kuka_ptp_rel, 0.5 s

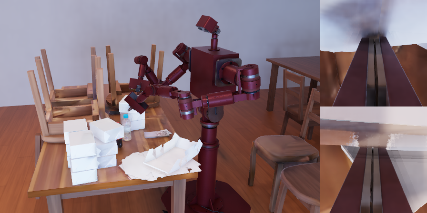R joints 130 -67 -78 -108 43 134 -51, 375 -376 180, 27 26 -93, 87 -48 12, 0. L joints 11 110 9 -54 -81 29 54, 473 -209 178, 22 -74 -63, -66 36 -66, 0. Camera 949 1677 903, -32 -88 -34, -94 34 0

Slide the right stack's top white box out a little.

R: PTP_REL {A1 0.43, A2 0.81, A3 -3.69, A4 0.30, A5 2.17, A6 -2.36, A7 3.65}
L: PTP_REL {A1 -0.91, A2 -2.42, A3 1.97, A4 -2.74, A5 -0.96, A6 -1.54, A7 -0.85}
